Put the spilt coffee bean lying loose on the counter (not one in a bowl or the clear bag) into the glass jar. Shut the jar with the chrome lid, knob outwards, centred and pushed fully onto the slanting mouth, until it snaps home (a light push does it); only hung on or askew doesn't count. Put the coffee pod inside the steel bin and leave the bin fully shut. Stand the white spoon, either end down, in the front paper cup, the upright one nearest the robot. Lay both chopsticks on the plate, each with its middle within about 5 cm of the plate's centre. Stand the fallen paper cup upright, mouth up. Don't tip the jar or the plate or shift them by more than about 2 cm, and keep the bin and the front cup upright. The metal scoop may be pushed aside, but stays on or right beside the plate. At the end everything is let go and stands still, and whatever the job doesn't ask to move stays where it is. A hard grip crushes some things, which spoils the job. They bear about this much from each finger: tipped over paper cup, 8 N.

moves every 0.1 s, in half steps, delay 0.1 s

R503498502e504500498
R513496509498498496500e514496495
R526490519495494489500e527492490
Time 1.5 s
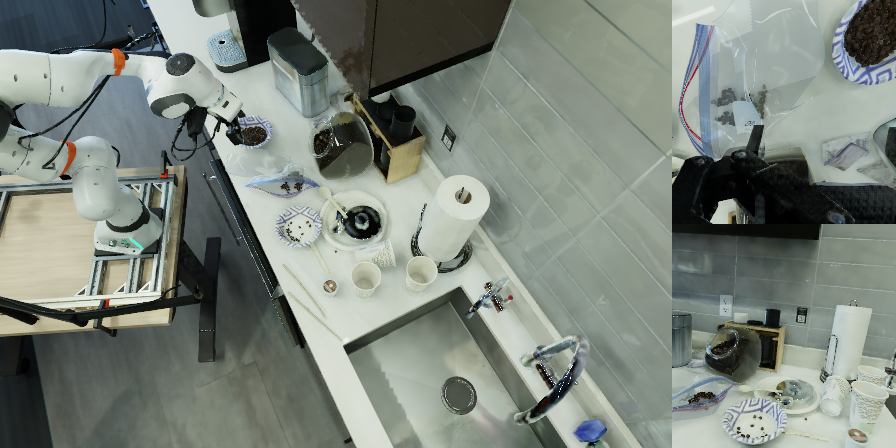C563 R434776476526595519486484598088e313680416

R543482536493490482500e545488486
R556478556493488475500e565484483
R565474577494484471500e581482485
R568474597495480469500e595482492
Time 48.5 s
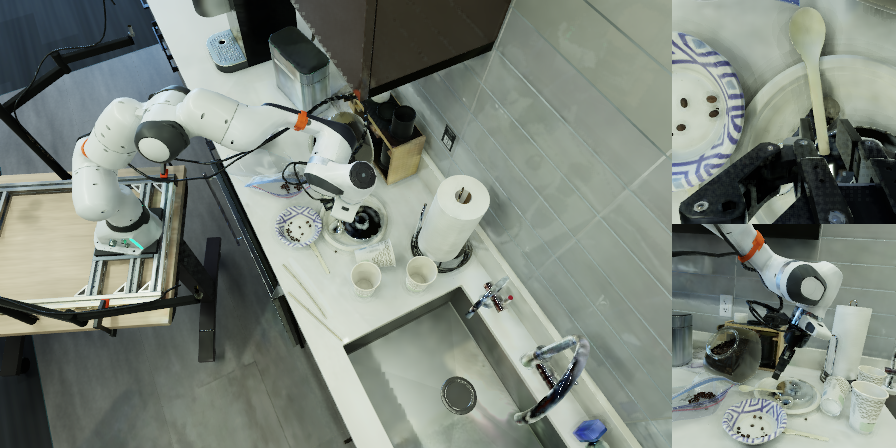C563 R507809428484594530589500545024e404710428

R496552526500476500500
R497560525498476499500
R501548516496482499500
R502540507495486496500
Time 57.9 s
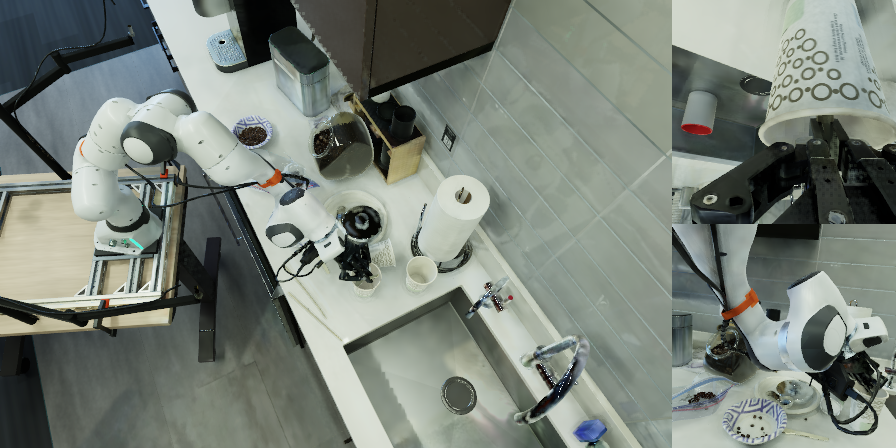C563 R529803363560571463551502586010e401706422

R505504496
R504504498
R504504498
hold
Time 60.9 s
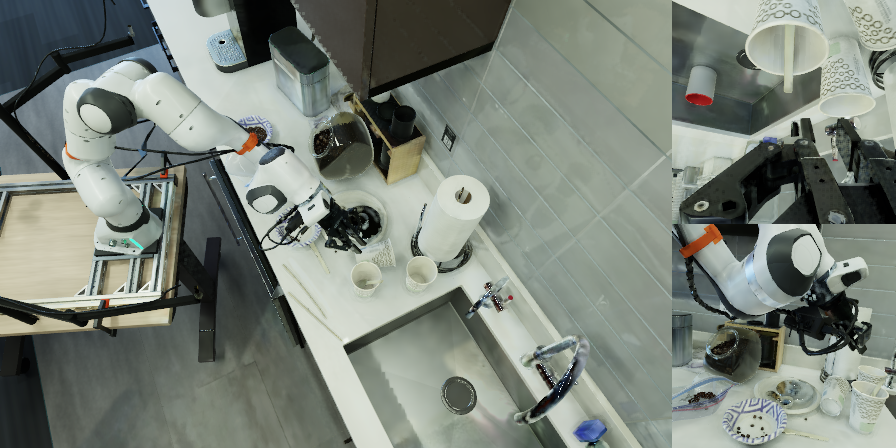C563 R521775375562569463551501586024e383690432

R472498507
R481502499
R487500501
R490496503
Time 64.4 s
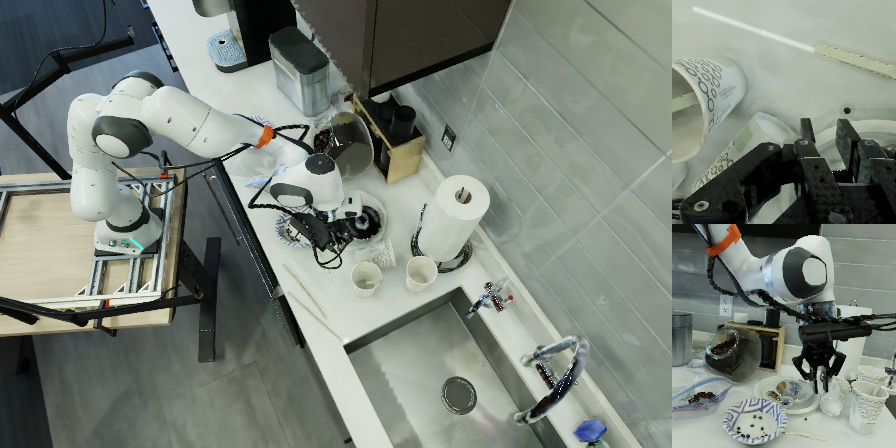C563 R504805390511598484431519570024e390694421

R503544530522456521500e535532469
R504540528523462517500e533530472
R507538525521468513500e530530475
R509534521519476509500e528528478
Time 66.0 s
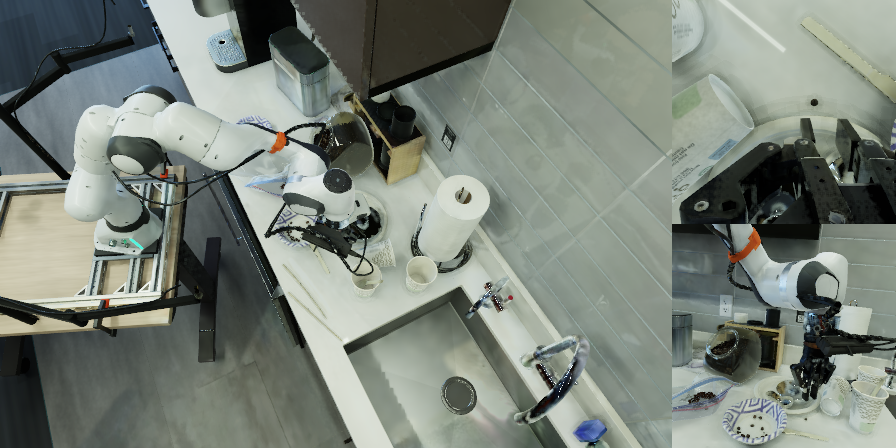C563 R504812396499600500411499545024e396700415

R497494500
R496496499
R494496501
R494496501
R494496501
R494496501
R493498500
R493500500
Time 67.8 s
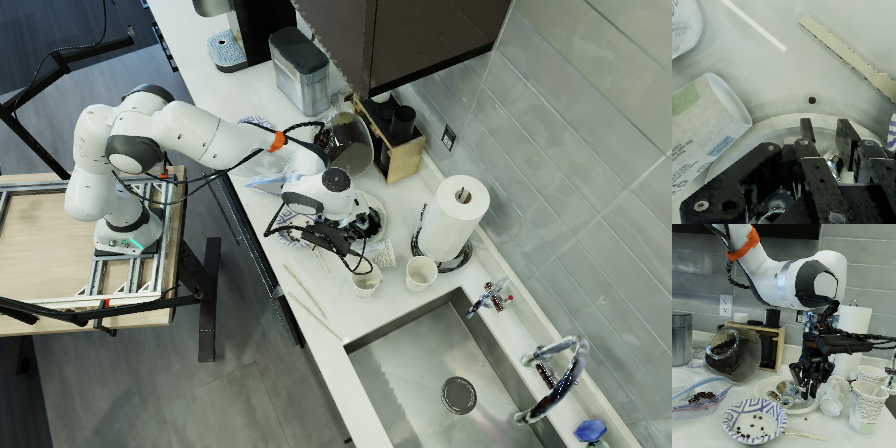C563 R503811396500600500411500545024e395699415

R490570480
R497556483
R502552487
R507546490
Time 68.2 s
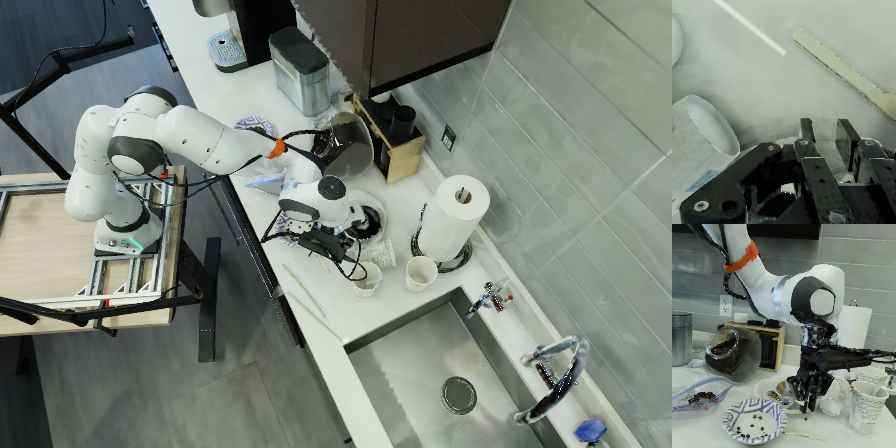C563 R500820395500600499411500546024e396700415

R508538493
R511536495
R511532498
R513532499
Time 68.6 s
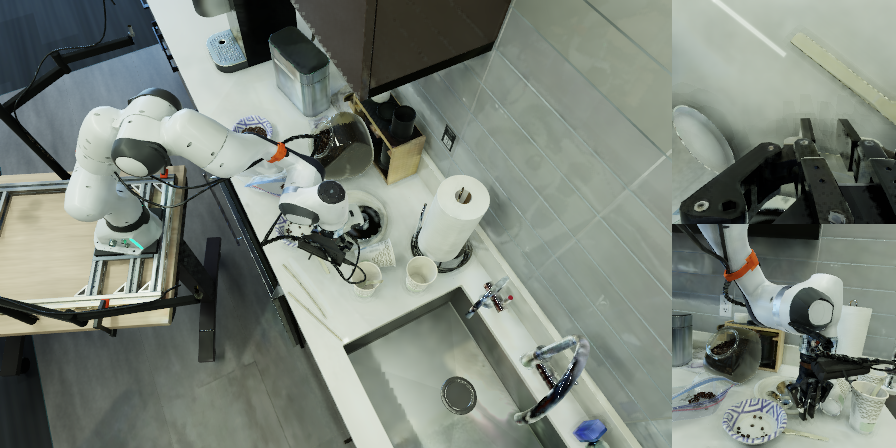C563 R500824394500600499411500546024e397702415

R513526499
R513524502
R515522506
R515522506
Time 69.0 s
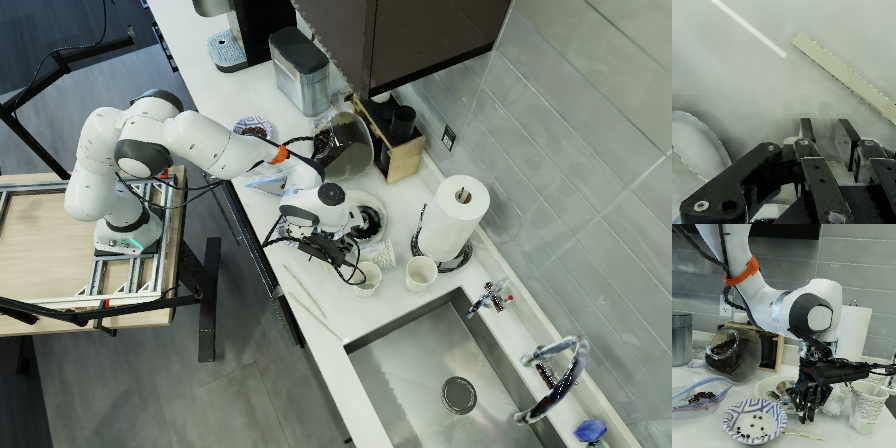C563 R500826394500600499411500546024e398703415

R515526506
R514522505
R515520503
R515516503
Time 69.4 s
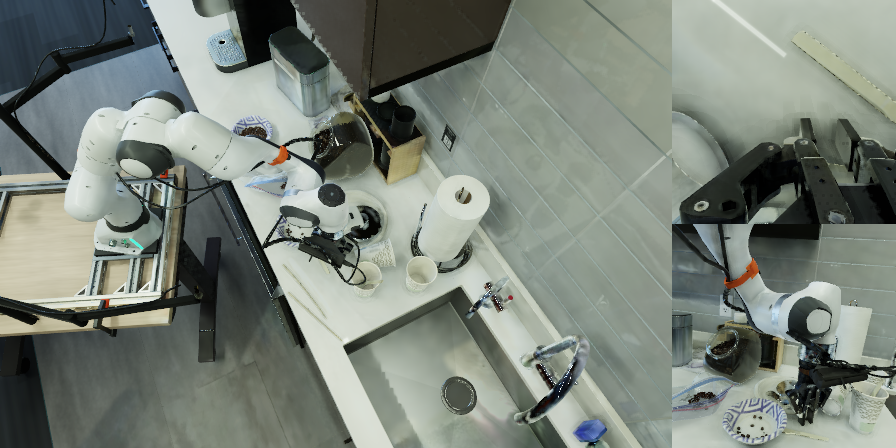C563 R500828395500600499411500546024e399703415

R515512503
R515512503
R515512503
R515512503
R512512501
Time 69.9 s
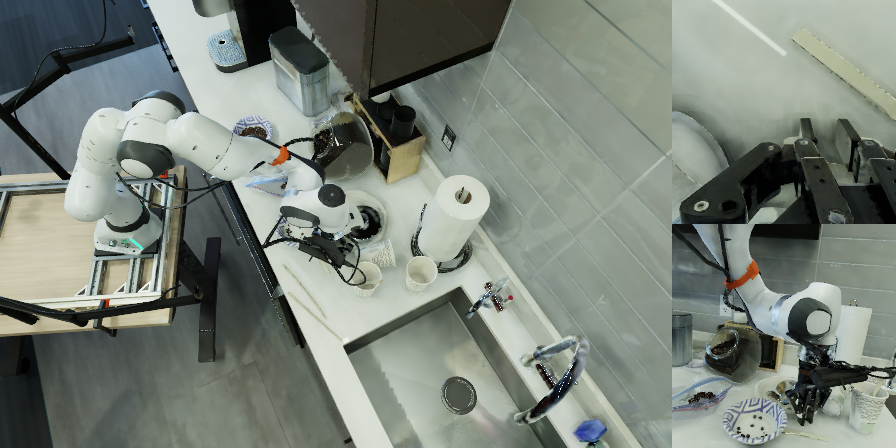C563 R501828395500600499411500546024e399704415

R508512499
R504512498
R501512498
R498512499
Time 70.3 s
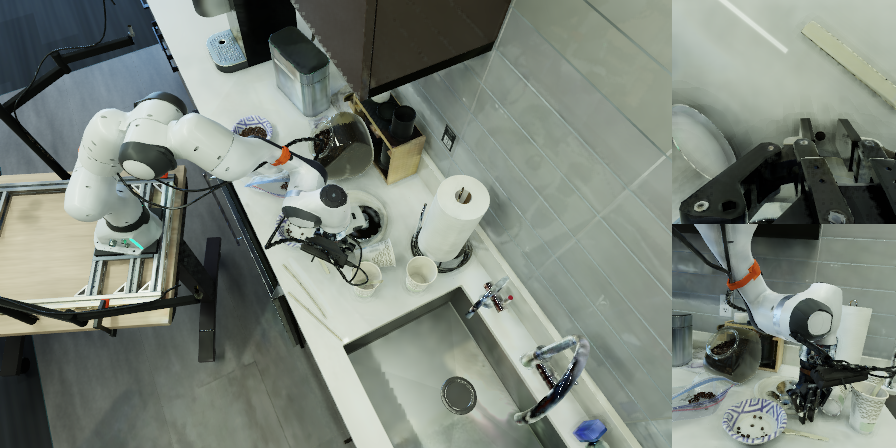C563 R502828395501600500411500546024e400704414

R498512499
R498512499
R497512498
R497512498
R497512498
R497512498
R497512498
R497508498500502503477
R497504498500502503477
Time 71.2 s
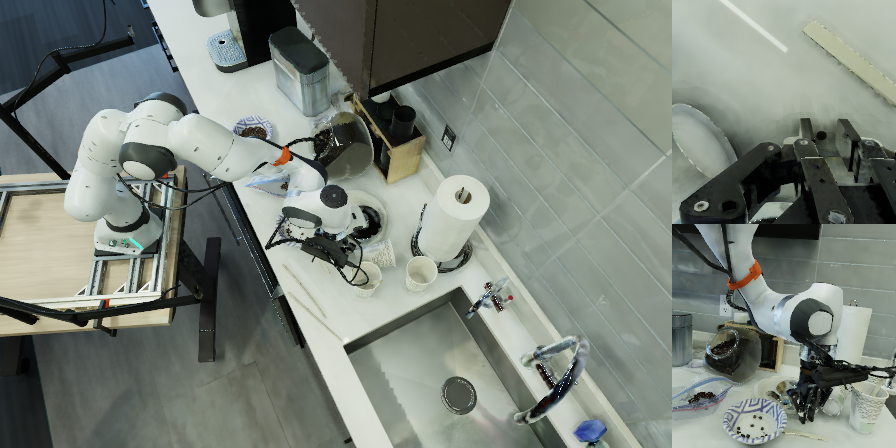C563 R502828395500600500411500546023e400705414

R497504498499502502480
R497504498499502502489
R495480496499502502495
R495456496499502502495
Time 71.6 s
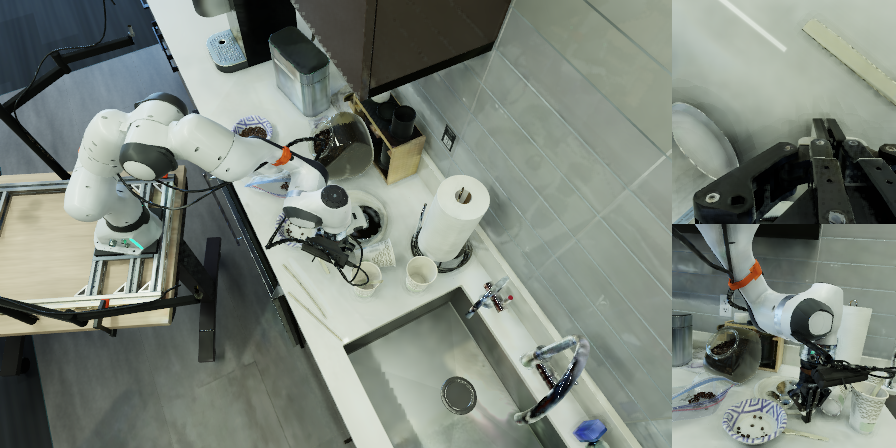C563 R503828395500600501411500546006e400704414

R494428501500502500495
R491402506500504500495
R481378533504512495495
R469364559506522492495
R454362590509532487495
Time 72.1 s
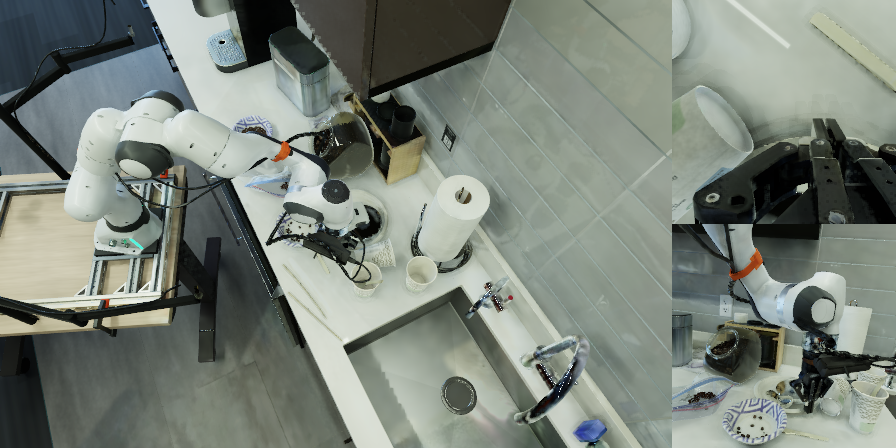C563 R505820397503600502412502548006e398702415

R446394577509526491495
R436400587510528490495
R434402590511532485495
R436394602513538482495
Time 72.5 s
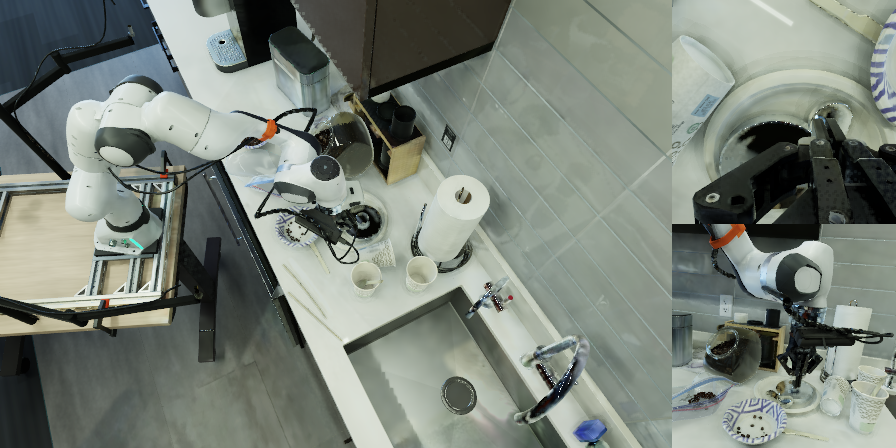C563 R504807407508600506417503556006e390695417

R432384614513540479495
R427378617514542481495
R433406582511532485495
R432410579511532485495
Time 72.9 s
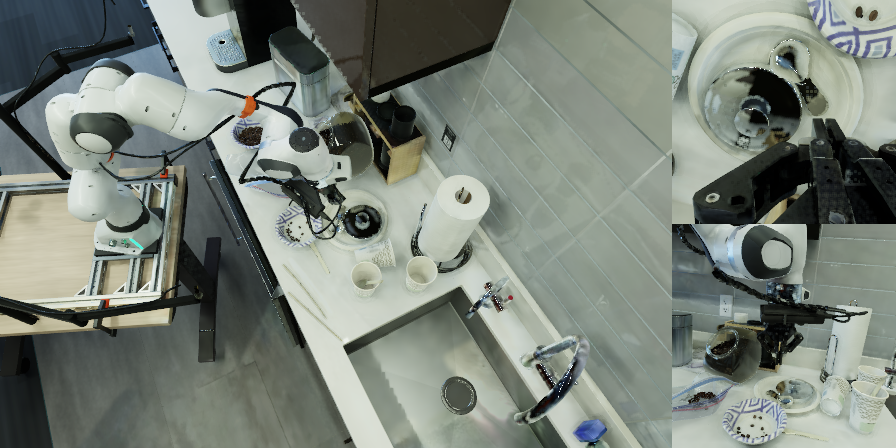C563 R500793425519598510430506571006e377686421

R435410579512534484495
R436402594514540481495
R432392607514540478495
R430396603513540479495
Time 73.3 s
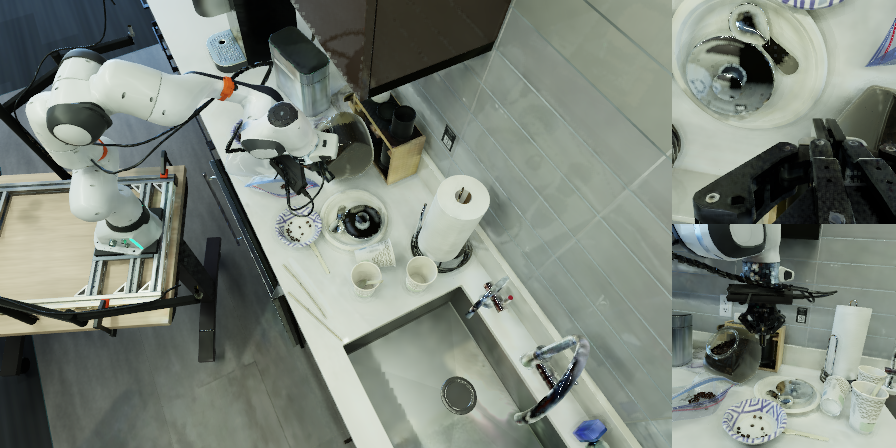C563 R497781439529595513443506582006e366681422

R430404593510536480495
R432428579509536481495
R438450571509534481495
R442476569507534483495
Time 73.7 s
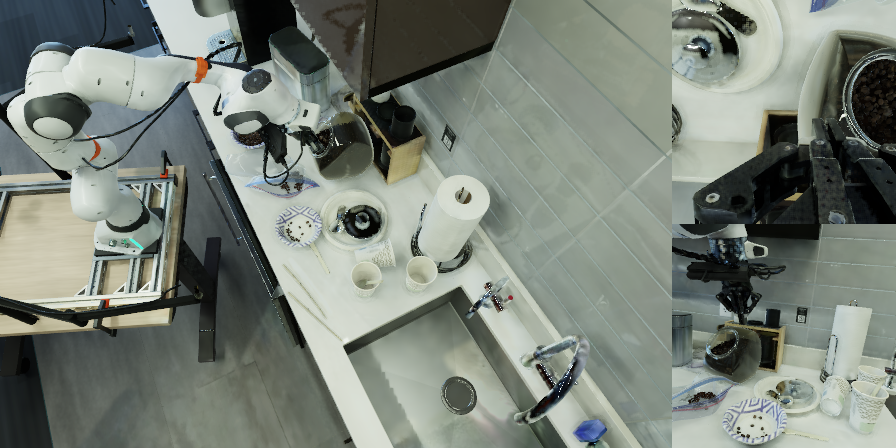C563 R492770454539591514457505590006e356678423

R443494568507532483495
R453500545505524486495
R456506537505522489495
R460506525504520488495
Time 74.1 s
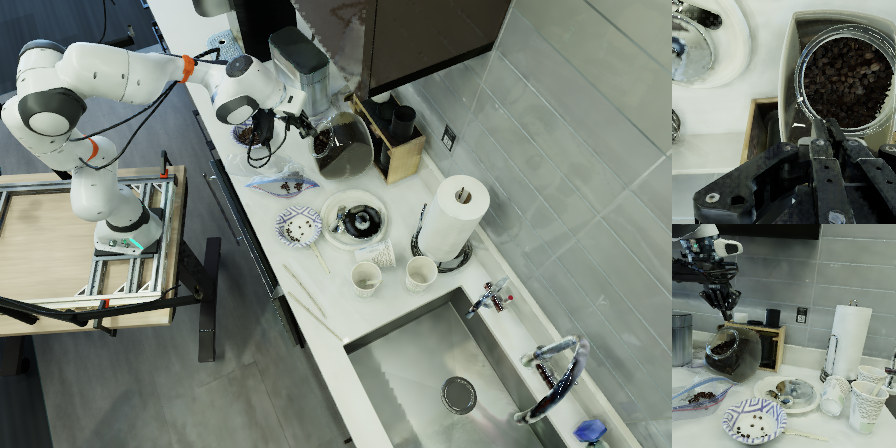C563 R488769468548587512472502596006e352677424

R465504521503520490495
R468502514501516491495
R469500509501514491495
R474498506501512491495
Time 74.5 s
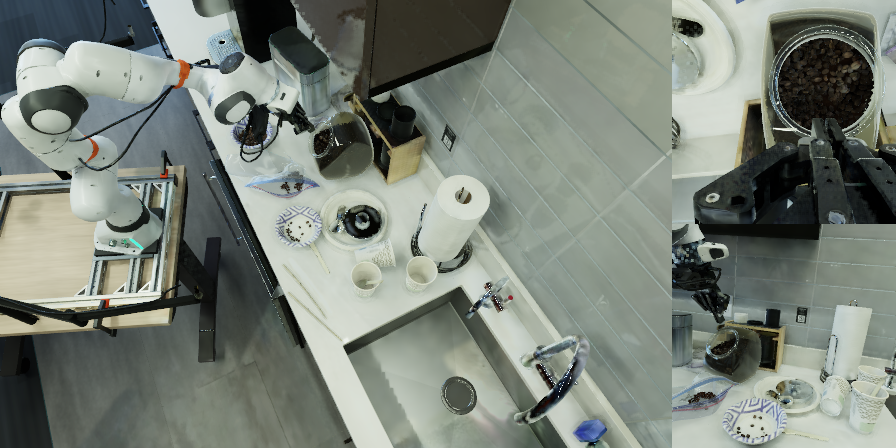C563 R485771474551585511479500598006e351677425

R476500502499510492495
R476500502499510492495
R476500502499510494495
R479500502499510494495
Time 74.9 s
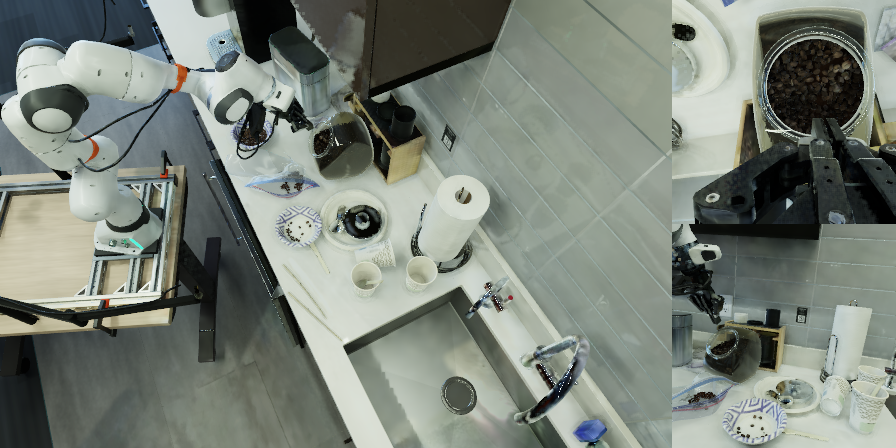C563 R484772476554584510483499599006e351677426

R479500502499508494495
R481498499499506494495
R483498493499504494495
R485496489498504496495
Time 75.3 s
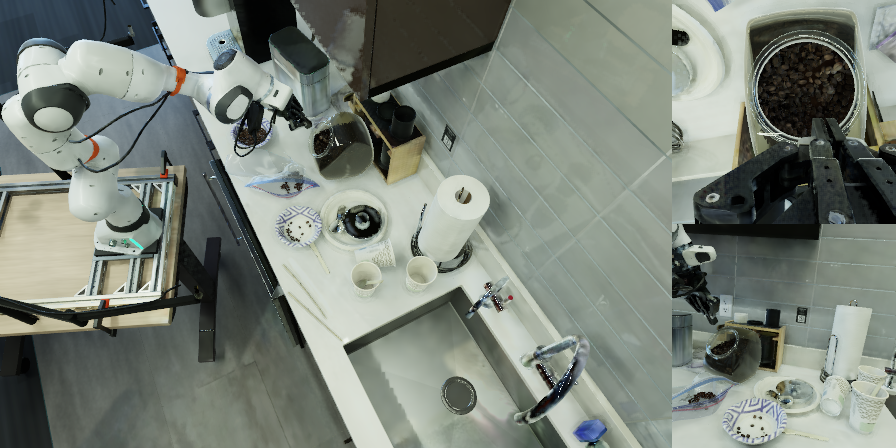C563 R483773479555583509486498599006e352677426

R486494485496504495495
R485492487496502495495
R485492487496502495495
R485492487
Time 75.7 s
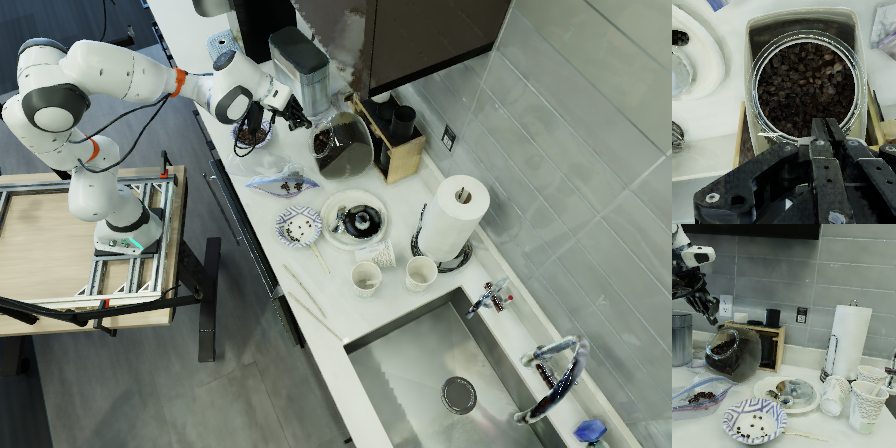C563 R483773479556583509487498599006e351677426

R485492489
R489490492
R492492494
R497496498
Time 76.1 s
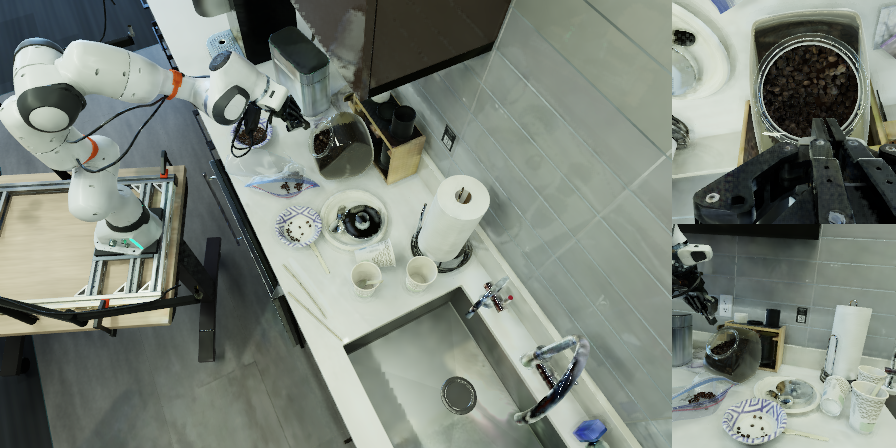C563 R482773478557582508487499599006e350677426

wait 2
R503504502
R503504502
R503504502
R503504502
R503504502
R503504502
R503502502
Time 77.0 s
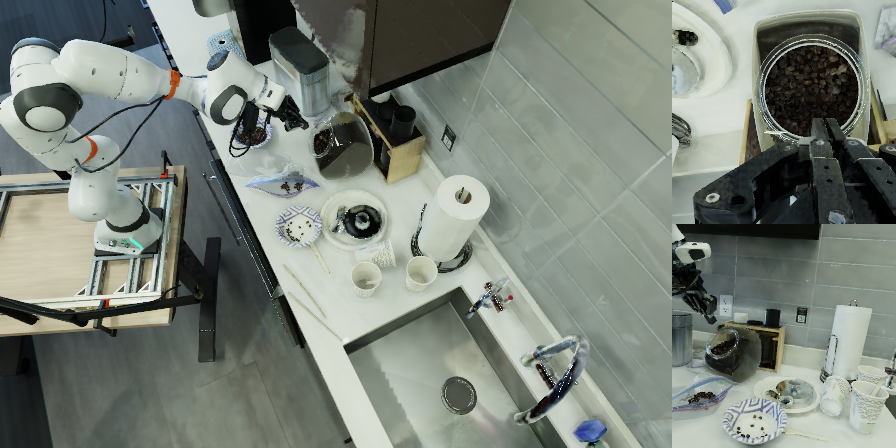C563 R481772477557582508487500599006e348677426

R504500501
R504498501
R504498501
R504498501
R515514503500496500495
R525532503500490500495
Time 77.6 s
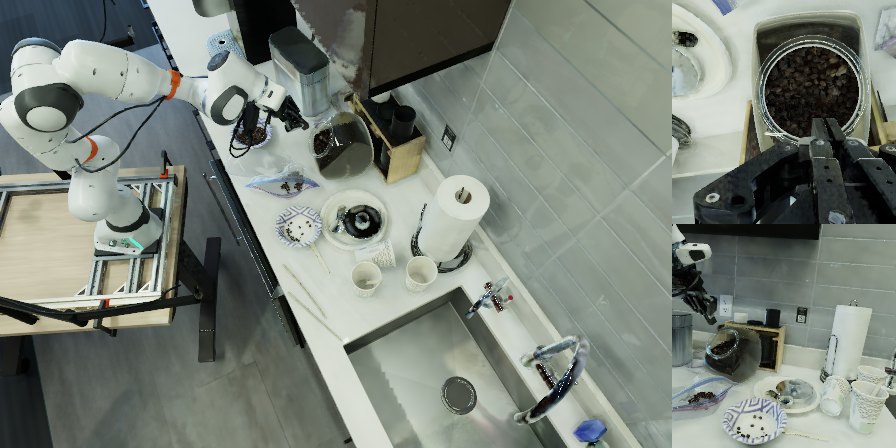C563 R481773477557582508488500599006e349677426

R536552504500486500495
R545566506500480500495
R550572507500480500495
R551570508500480500495
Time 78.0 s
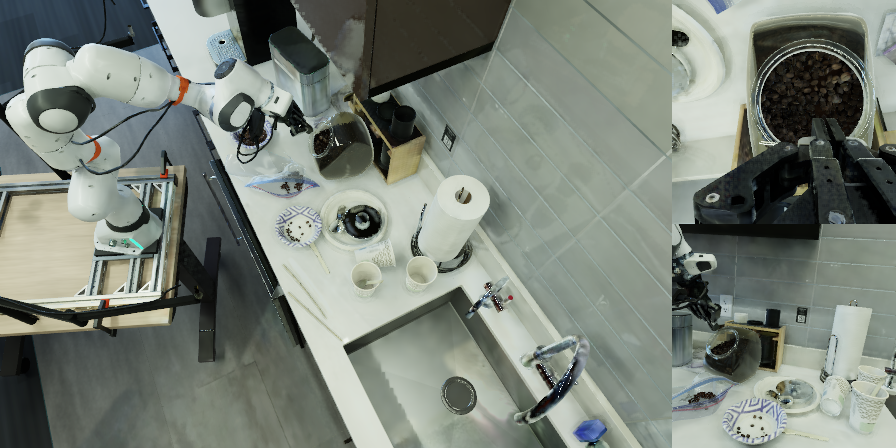C563 R485779478556582511483499598006e356678426

R542550506500486500495
R539540508498488499495
R534532508500492497495
R530528507500492497495
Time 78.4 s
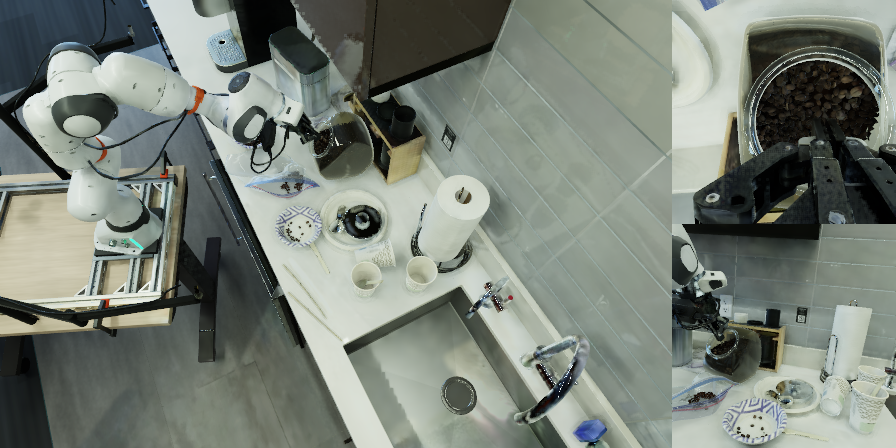C563 R490788478555583514477499597006e366681426

R521522505
R517520507
R514516508
R514514508
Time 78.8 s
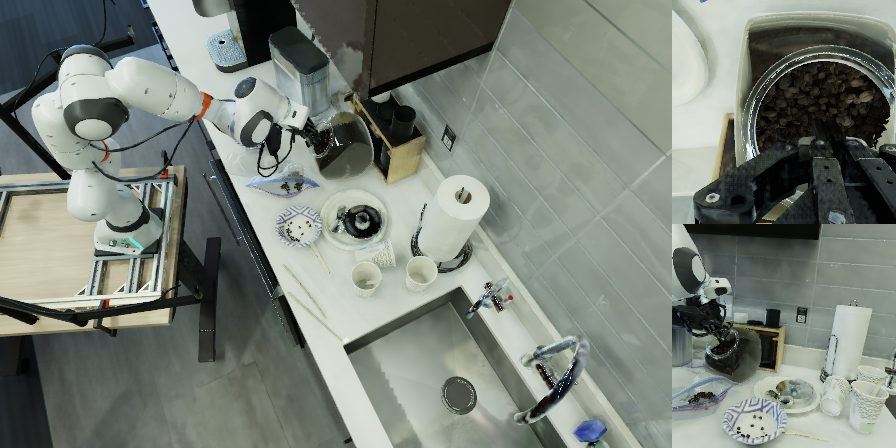C563 R493791478555582515475499597006e370683426

R513514509
R513514509
R512516511
R510510510501500498515
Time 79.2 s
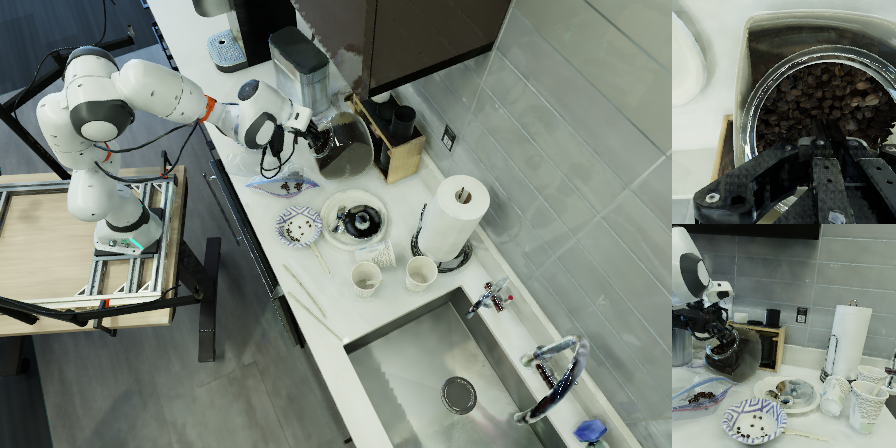C563 R494793479555582515474499597006e373684426

R506506509501500498515
R504502508501500498514
R502500507
R501498506
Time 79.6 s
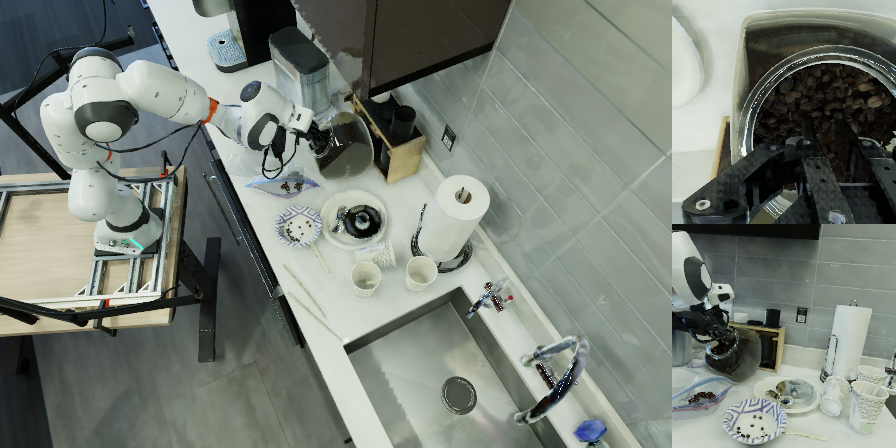C563 R496795479555582515475499597021e375685427

R499498504
R499500504
hold
hold
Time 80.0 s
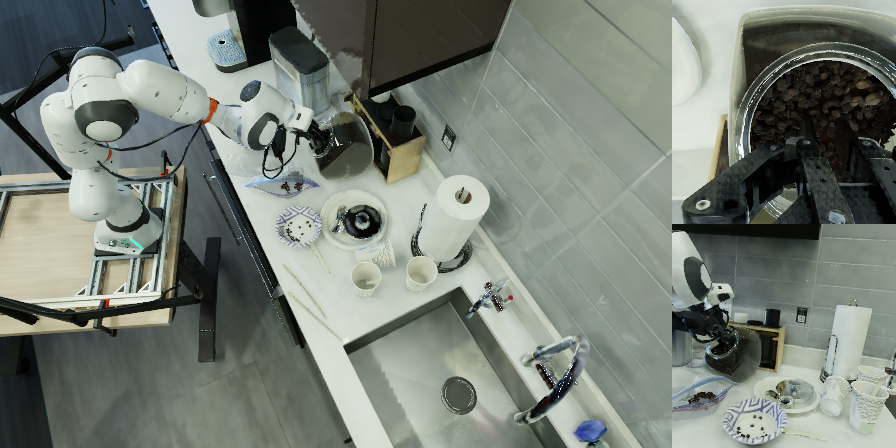C563 R496795480555582515475499597021e375685427

hold
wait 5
R484476495
R467454491
R443422480
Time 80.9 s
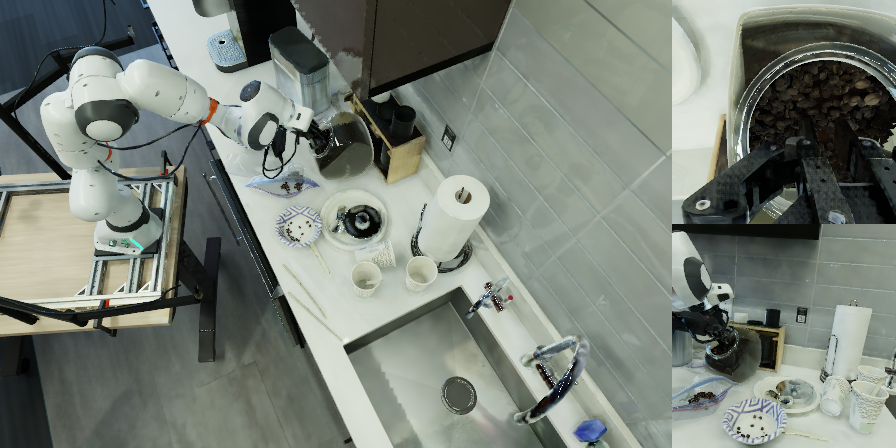C563 R496794480555582516475499597021e374684427

R419398465498500503500
R412406438493502510500
R410424417490502517500
R418450403488502523500
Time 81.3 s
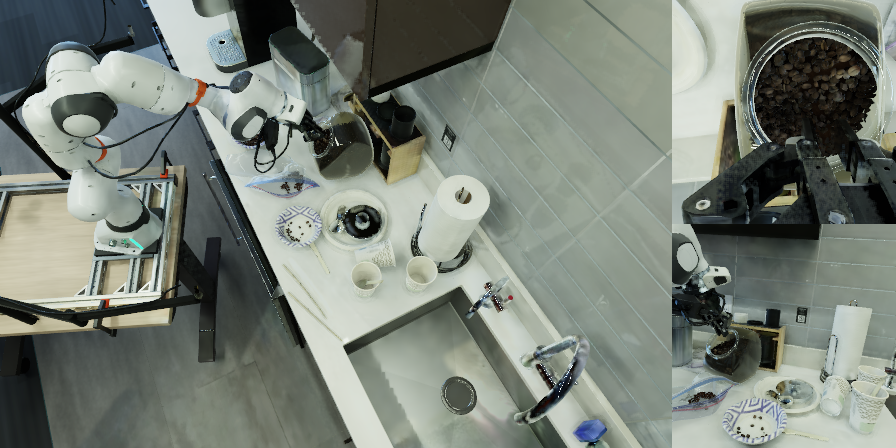C563 R491782477555582517476496597021e363680426

R427470397490502527500
R445488396492504529500
R459498396492504531500
R485512405494504532500
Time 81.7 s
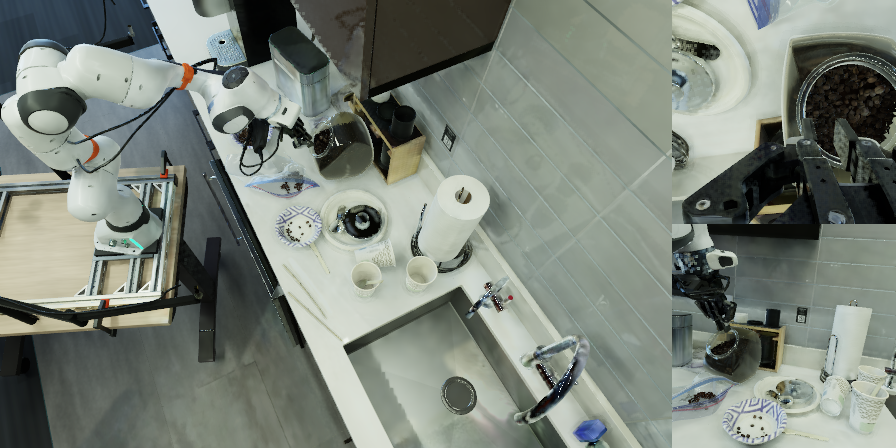C563 R483777463545588511479499598021e351677425

R510518415496502532500
R534528433498502530539
R553538447499500529539
R566548457500500527537
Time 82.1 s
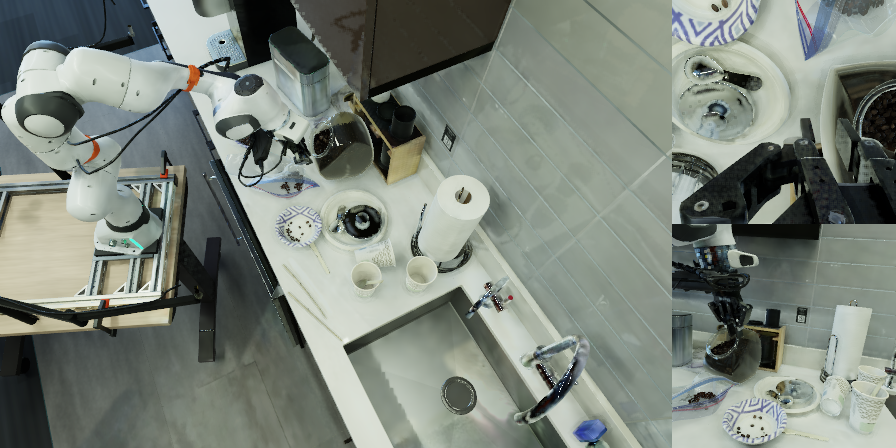C563 R483778450535593506483500599024e352677423

R574552460500500527527
R575552458500500527519
R577550455498500526510
R577548455498500526500
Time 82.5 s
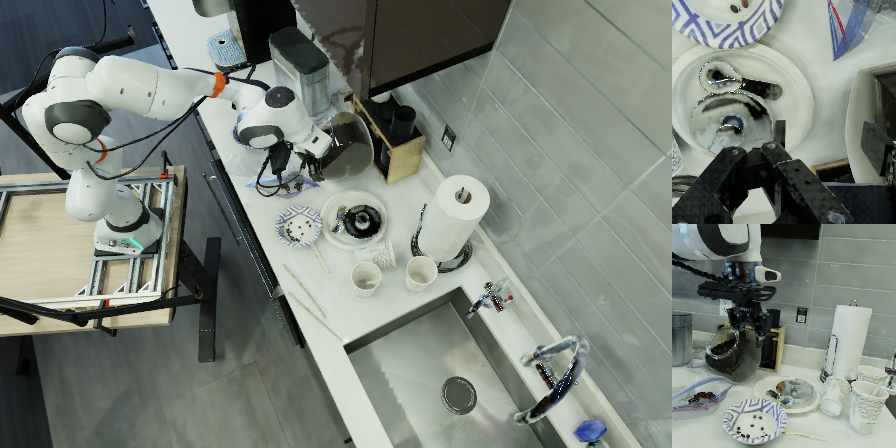C563 R493786442523597504486499599060e368682422

R577546455498500526500
R577546455498500526500
R577546455498498526500
R579546456498498526500
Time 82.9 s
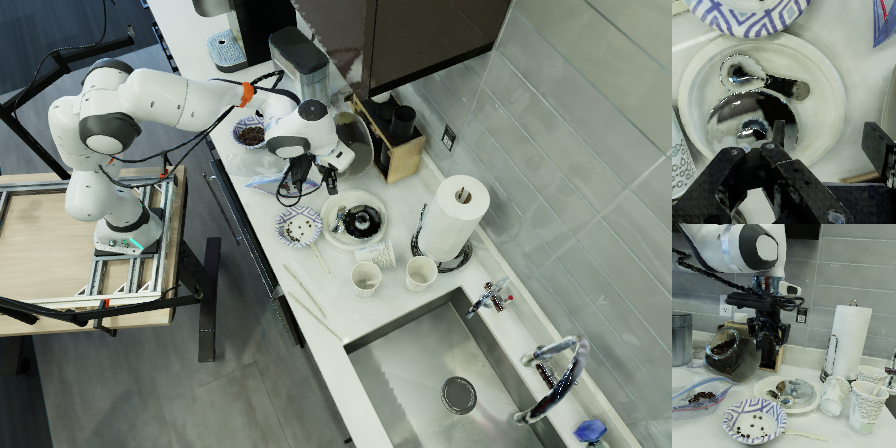C563 R503792434512599502489499599061e382689421

R579546456498498526500
R560532472500498520500
R556530474501498518500
R548526478501498516500
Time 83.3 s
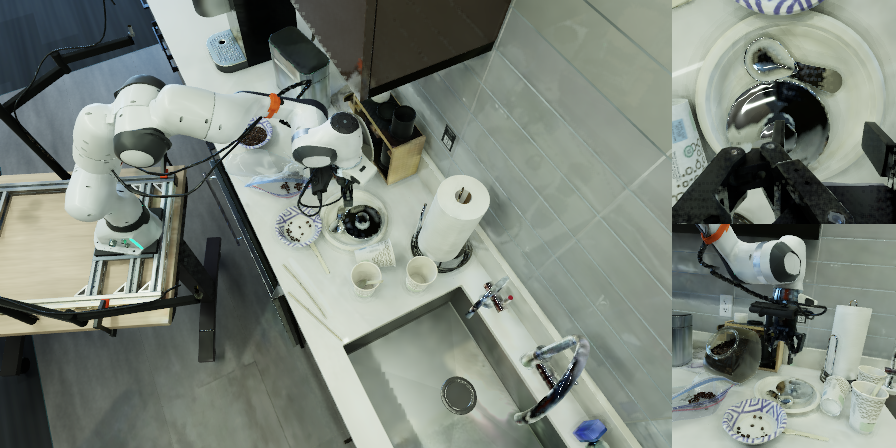C563 R512798428503600500491501600061e394698420

R544520477501498516500
R535516483503496512500
R531514488503496512500
R525512489505496511500
